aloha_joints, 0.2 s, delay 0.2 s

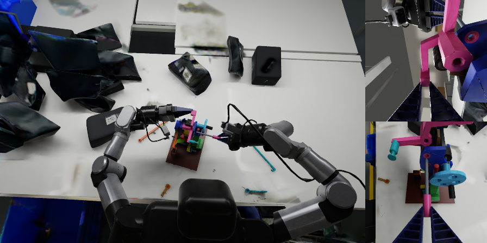R joints -99 -91 83 -110 44 -51 42, 386 -125 305, 16 69 -71, 97 -23 -1, 14. L joints -56 42 -31 -61 -26 -67 95, 490 9 358, 4 -99 13, 5 -13 -99, 15. Camera 55 48 1298, 38 0 -93, 4 -100 2
[-0.979, 0.729, -0.534, -1.062, -0.454, -1.166, 1.650, 0.14, -1.721, -1.592, 1.449, -1.920, 0.760, -0.882, 0.733, 0.13]

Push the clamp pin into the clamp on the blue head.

[-0.987, 0.744, -0.540, -1.063, -0.463, -1.170, 1.638, 0.00, -1.721, -1.592, 1.449, -1.920, 0.760, -0.882, 0.733, 0.00]
